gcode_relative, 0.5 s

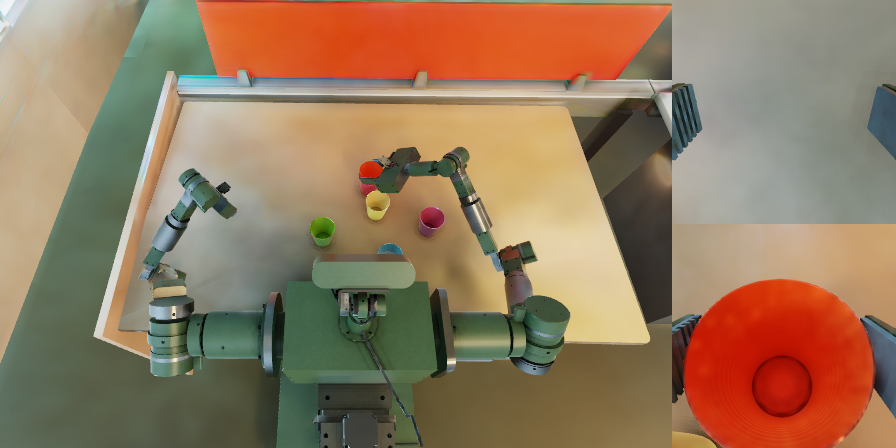R 583 -74 106, 39 67 -63, 86 -51 0, 77. L 471 399 89, 30 -2 -95, -66 -73 -19, 86. Camera -179 43 1197, 46 0 -89, 0 -100 1

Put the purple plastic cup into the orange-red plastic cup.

T1 G91 G1 X0.8 Y-3.1 Z1.7 A0.1 B0.0 C-0.3 S86.0
T2 G91 G1 X0.0 Y0.0 Z0.0 A0.0 B0.0 C0.0 S85.0
